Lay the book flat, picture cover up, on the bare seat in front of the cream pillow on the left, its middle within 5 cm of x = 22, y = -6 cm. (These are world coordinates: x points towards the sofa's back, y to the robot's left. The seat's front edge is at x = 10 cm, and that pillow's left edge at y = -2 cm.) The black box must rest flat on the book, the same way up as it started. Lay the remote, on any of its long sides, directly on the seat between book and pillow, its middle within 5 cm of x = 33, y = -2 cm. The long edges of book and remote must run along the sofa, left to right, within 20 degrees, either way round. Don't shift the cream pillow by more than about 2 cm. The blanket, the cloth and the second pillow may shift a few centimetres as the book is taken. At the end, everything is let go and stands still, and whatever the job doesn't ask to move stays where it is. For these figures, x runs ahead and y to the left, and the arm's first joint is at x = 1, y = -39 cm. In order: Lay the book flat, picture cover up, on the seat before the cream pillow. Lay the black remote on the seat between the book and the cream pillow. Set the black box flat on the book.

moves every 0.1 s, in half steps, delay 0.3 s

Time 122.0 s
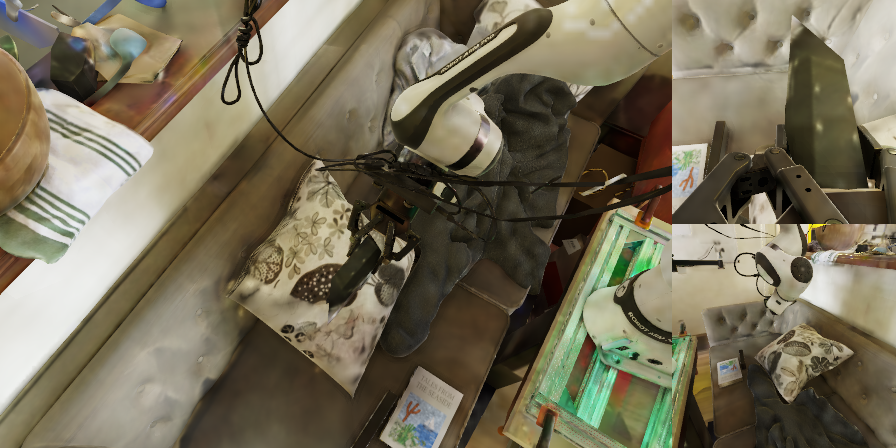C563 R514704322451556433419500559052e613574349

R540626400497482508490
R537628401497484508490
R536632403497484508490
R534636401497484508490
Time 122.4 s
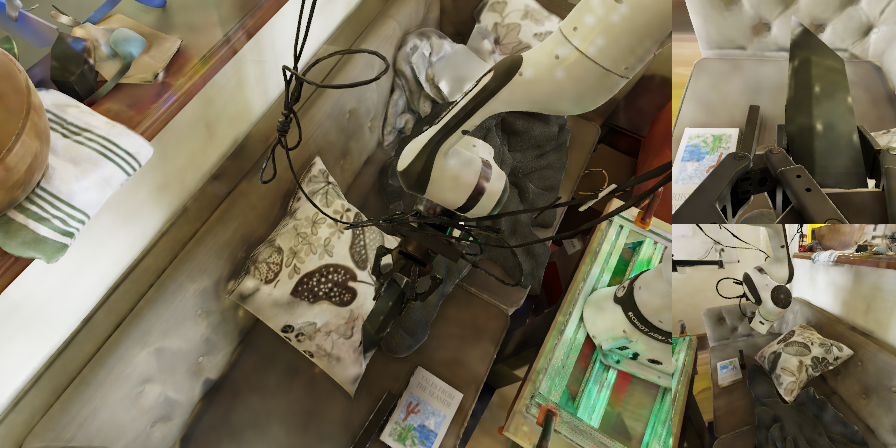C563 R527723307458556429414499550052e608584358

R534640401497484508490
R524636412497488508490
R517634421497490508490
R508624441497496508490
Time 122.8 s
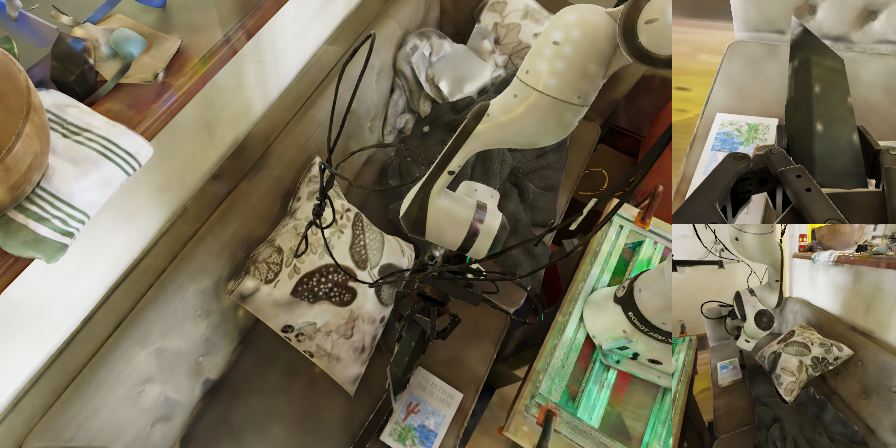C563 R540742291465556425409498541052e601601367

R500618458498500506490
R495610472498502506490
R494606478499504504490
R496604482
